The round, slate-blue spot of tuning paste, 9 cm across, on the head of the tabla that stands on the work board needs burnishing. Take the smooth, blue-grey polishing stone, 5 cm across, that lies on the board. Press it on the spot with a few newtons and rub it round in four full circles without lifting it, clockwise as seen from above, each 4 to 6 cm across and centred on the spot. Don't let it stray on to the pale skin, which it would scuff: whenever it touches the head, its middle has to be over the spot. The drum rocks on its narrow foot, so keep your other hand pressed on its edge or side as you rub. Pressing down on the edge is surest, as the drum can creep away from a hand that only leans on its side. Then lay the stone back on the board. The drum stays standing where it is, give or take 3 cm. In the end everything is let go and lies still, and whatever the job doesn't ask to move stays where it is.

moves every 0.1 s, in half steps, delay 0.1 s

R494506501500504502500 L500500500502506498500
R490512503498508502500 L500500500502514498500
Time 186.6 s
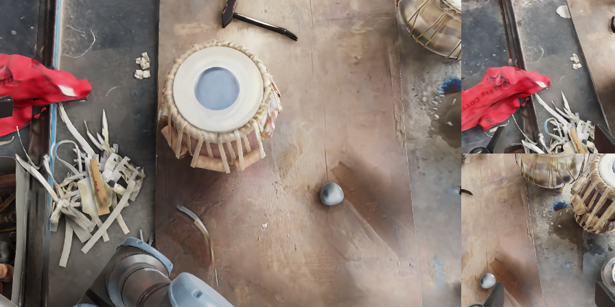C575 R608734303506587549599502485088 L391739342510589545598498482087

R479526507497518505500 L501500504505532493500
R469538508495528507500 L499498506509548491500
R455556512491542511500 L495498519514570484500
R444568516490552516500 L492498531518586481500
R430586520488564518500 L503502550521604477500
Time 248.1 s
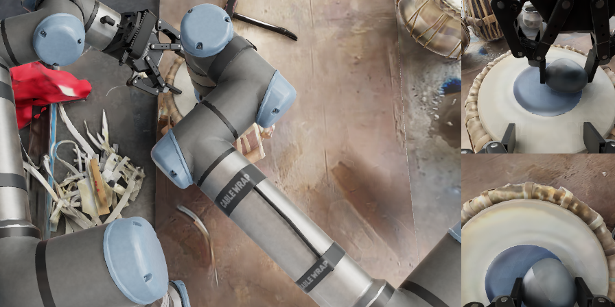C575 R490765351501600504466505406055 L477765362575562477466506406070

R468500531
R472500532
R483498537
R494498541
R502498544
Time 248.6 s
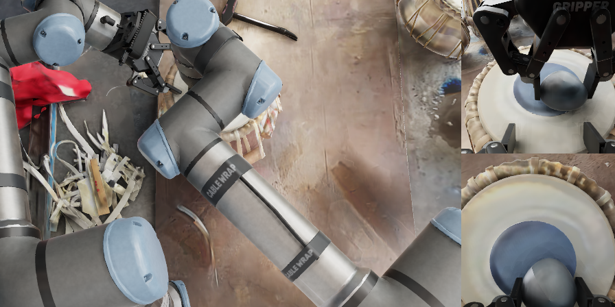C575 R485765355501600505466505406055 L477765362575562477466506406070

R508498543
R517498538
R527498535
R536498529
R538498525
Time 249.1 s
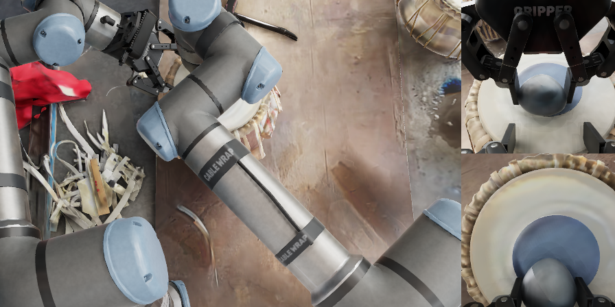C575 R486764360501600504466505406055 L477765362575562477466506406070

R542498514
R543498504
R546500496
R547500491
R542500480
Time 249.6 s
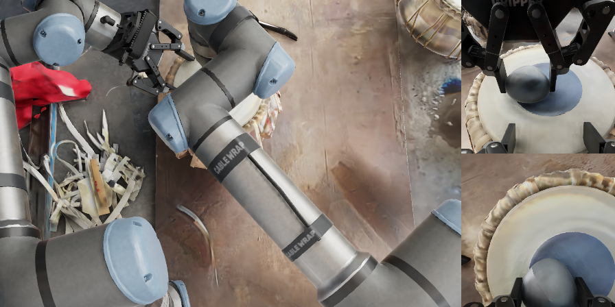C575 R492764363501600504466505406055 L477765362575562477466506406070

R536500471
R531500463
R525500462
R515500460
R502500457
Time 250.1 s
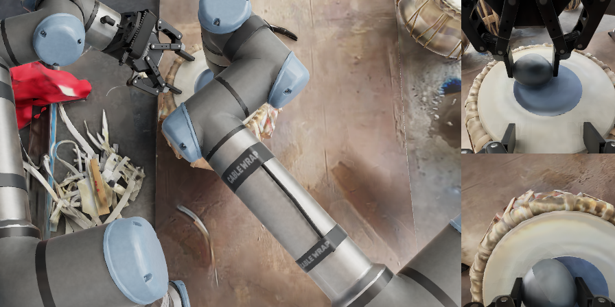C575 R497764359501600504466505406055 L477765362575562477466506406070

R494500454
R488500457
R479500463
R470502470
R464502475
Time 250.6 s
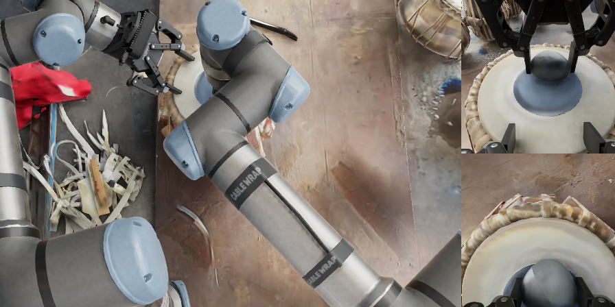C575 R496765353502600504466505406055 L477765362575562477466506406070

R463500479
R460500491
R460500502
R457500512
R460500516
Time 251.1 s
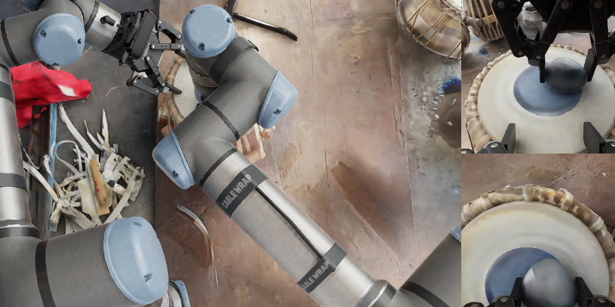C575 R490765350501600504466505406055 L477765362575562477466506406070

R467500525
R474500532
R481498539
R485498540
R498498541
